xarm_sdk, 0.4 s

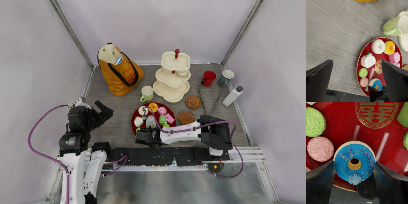R 107 40 33, 54 14 -83, 28 -96 3, 63. L 175 289 217, 80 1 -60, 36 -81 47, 86. Camera -116 16 854, 50 2 -87, -1 -100 -2
right.set_servo_cartesian([106.8, 40.2, 32.8, 178.3, -34.1, 17.4])
right.set_gripper_position(618)
left.set_servo_cartesian([175.0, 289.4, 217.1, 141.9, -40.5, 51.1])
left.set_gripper_position(850)

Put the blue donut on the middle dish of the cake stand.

right.set_servo_cartesian([121.4, 45.8, 85.7, 180.4, -35.1, 16.5])
right.set_gripper_position(520)
left.set_servo_cartesian([175.1, 289.3, 217.3, 141.9, -40.6, 51.0])
